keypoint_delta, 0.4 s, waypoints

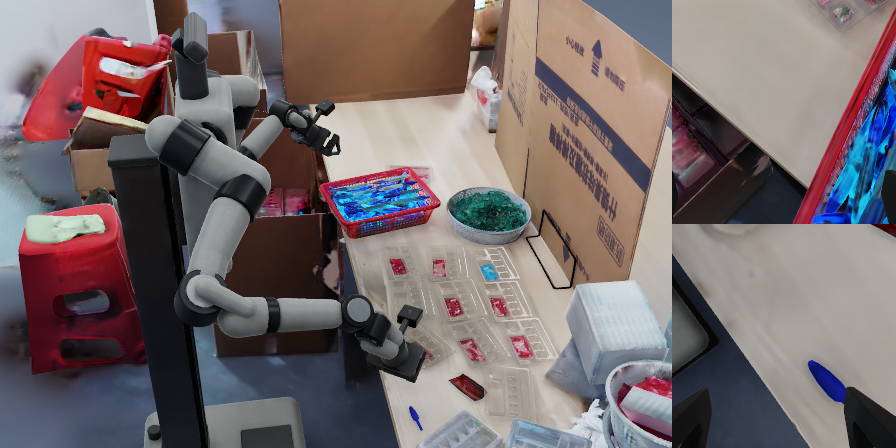R 135 1171 1169, 20 90 39, 89 -1 -45, 59. L -30 1094 2003, 46 70 54, 76 1 -65, 89. Base. Camera 1283, 0 56 83, 100 0 0

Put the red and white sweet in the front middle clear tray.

R501499501495500501503499497 L500501500499499500499499500 B511500500
